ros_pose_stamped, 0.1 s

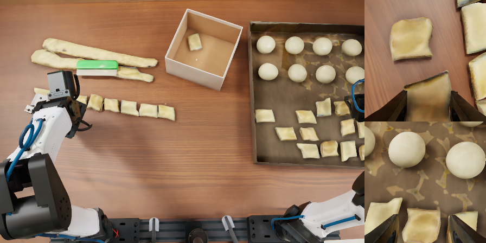R 352 -477 85, 63 9 -77, 13 -99 -1, 47. L 312 363 55, 19 36 -91, 93 -36 5, 37. Camera 38 27 919, 29 0 -96, -2 -100 -1
right_pose: {position: {x: 0.3517, y: -0.4770, z: 0.0852}, orientation: {x: -0.940, y: -0.061, z: -0.335, w: 0.025}}
right_gripper: {position: 0.0474}
left_pose: {position: {x: 0.3117, y: 0.3631, z: 0.0555}, orientation: {x: -0.803, y: -0.558, z: -0.184, w: 0.098}}
left_gripper: {position: 0.0366}

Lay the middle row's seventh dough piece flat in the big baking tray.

right_pose: {position: {x: 0.3517, y: -0.4771, z: 0.0852}, orientation: {x: -0.940, y: -0.061, z: -0.335, w: 0.026}}
right_gripper: {position: 0.0488}
left_pose: {position: {x: 0.3023, y: 0.3295, z: 0.0556}, orientation: {x: -0.842, y: -0.501, z: -0.182, w: 0.086}}
left_gripper: {position: 0.0353}
